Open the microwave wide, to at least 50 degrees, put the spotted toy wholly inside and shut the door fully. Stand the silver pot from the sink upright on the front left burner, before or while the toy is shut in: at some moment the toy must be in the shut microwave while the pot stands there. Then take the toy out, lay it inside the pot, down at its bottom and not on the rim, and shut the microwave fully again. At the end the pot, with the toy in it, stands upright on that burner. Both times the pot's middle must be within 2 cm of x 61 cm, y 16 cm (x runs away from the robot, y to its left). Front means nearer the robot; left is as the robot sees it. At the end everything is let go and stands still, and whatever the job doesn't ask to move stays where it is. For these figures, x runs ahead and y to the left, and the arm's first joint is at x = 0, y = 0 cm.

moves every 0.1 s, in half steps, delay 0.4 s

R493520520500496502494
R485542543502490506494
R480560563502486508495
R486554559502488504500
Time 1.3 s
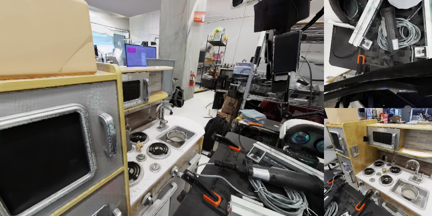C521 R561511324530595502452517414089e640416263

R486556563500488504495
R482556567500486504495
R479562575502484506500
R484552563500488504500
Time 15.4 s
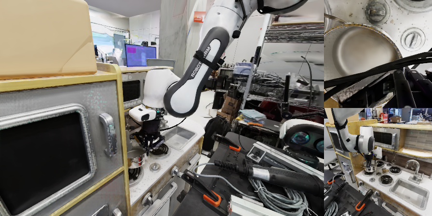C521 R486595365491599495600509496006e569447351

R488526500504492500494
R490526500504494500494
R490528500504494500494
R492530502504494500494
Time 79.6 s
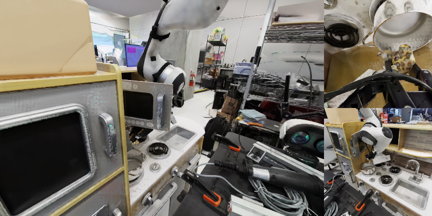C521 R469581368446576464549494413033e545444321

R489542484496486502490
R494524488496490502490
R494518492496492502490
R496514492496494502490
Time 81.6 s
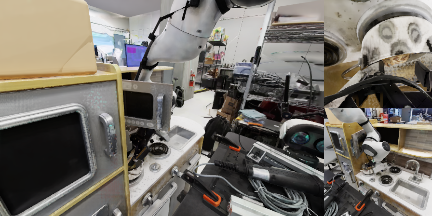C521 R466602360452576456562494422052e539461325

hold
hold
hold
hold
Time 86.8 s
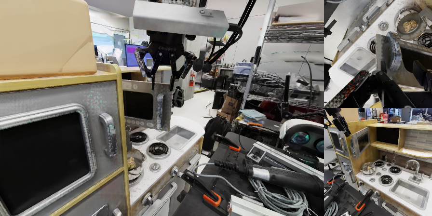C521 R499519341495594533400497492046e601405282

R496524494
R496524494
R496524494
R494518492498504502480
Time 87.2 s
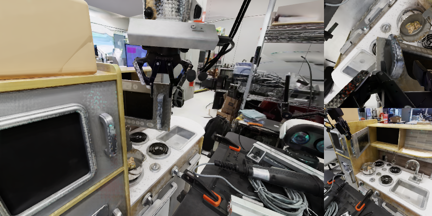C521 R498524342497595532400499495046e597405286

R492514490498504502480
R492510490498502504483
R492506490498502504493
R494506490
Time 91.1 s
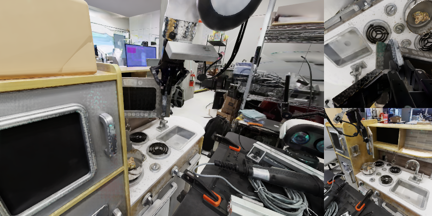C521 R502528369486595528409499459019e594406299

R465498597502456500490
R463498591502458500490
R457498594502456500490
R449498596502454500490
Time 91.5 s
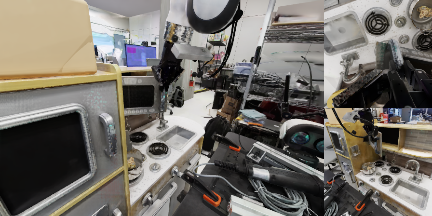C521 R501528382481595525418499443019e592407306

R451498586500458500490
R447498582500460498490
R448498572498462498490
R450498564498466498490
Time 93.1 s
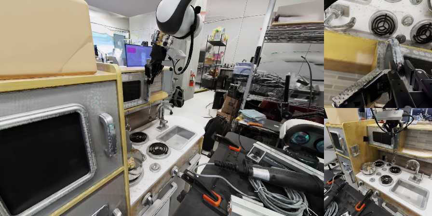C521 R484528414471595515456501410019e583420332

R486498506498492498490
R486498506498492500490
R486498506500492500490
R486498506500492500490
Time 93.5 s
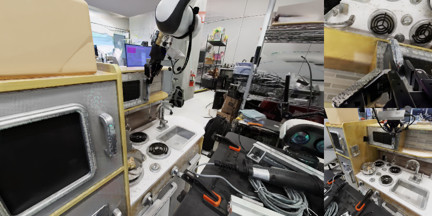C521 R483528414471595513458500409019e583421334

R486498506500494500490
R486498506
R486498506
R486498506
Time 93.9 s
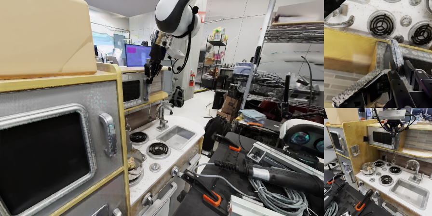C521 R483528414472595512459499409019e583422335

R486498506
R486498506
R486498506
R486498506502496502521
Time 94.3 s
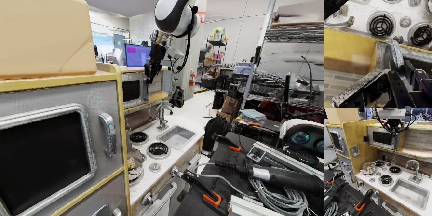C521 R483528414472595511459499409019e583422335

R486498506502496502521
R486498506502496502521
R496502508502498502513
R508508510
R514508508
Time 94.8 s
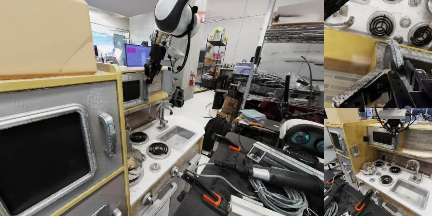C521 R482528414472595511460499408023e583422335

R514506508
R512502504
R510500502
R508500498
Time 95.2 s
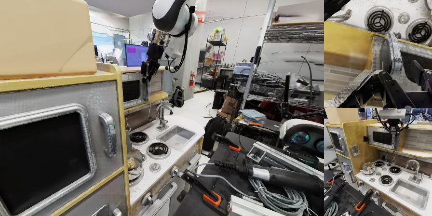C521 R480527415470595511462498408040e582423336

R506500496
R506500496
R525486477
R547474460
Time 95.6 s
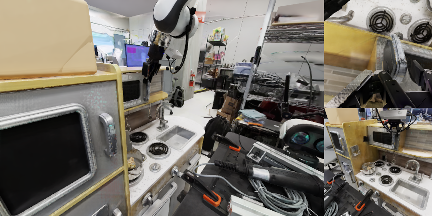C521 R481528416470595511461499408040e582423337

R562462446
R558460444
R572436432498502500540
R581418419498502500540
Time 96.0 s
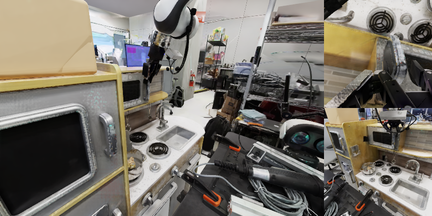C521 R482528415471595512461499408040e584422335

R568430432498500500540
R550452448498500498536
R533476461496500496526
R517494471494500498517
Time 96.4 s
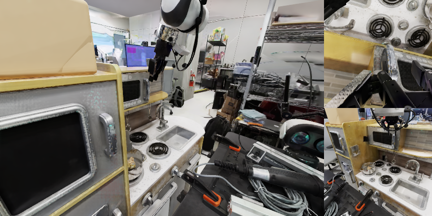C521 R489523410470595512461499408048e588416328

R509500478494500498508
R505498484494500498500
R504494486
R502492490
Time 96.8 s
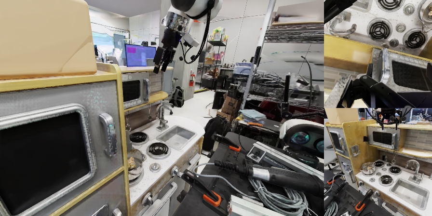C521 R495515404470594514461502408085e592411318

R500492494
R500496498
R498498502
R498502502
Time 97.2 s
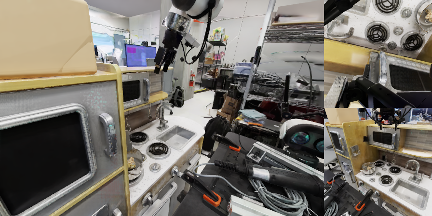C521 R496516402471595512461500408088e592410317

hold
hold
hold
hold
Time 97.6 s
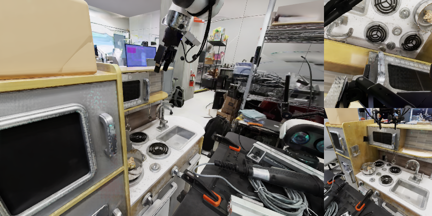C521 R497515402471595512461499408088e592410316

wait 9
R498498504
R498498504
R498498504
R498498504
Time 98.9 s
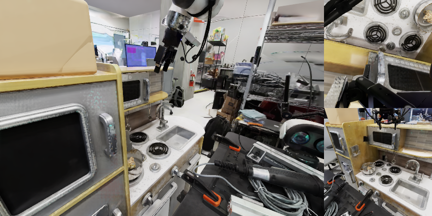C521 R496515402471595511461499408088e592410316

done
